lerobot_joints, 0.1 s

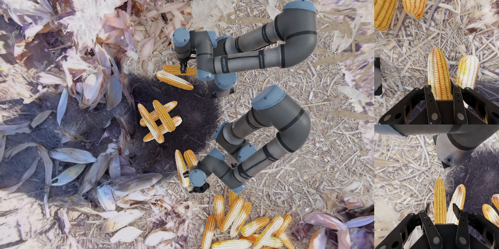R joints -103 -54 -147 -72 97 187, 175 -353 102, -2 13 -99, 35 93 12, 67. L joints -59 -68 -151 -51 90 -63, 278 221 47, 0 0 -100, 100 6 0, 47. Camera 282 29 1469, -2 -5 -100, -96 27 1
{"right_j1.pos": -103.3, "right_j2.pos": -54.5, "right_j3.pos": -146.7, "right_j4.pos": -71.9, "right_j5.pos": 97.2, "right_j6.pos": 186.8, "right_grip.pos": 76, "left_j1.pos": -59.5, "left_j2.pos": -68.1, "left_j3.pos": -151.0, "left_j4.pos": -51.1, "left_j5.pos": 90.2, "left_j6.pos": -63.4, "left_grip.pos": 54}

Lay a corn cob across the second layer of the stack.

{"right_j1.pos": -103.3, "right_j2.pos": -54.4, "right_j3.pos": -146.7, "right_j4.pos": -71.9, "right_j5.pos": 97.2, "right_j6.pos": 186.8, "right_grip.pos": 76, "left_j1.pos": -64.1, "left_j2.pos": -60.8, "left_j3.pos": -142.3, "left_j4.pos": -67.1, "left_j5.pos": 90.1, "left_j6.pos": -76.1, "left_grip.pos": 8}
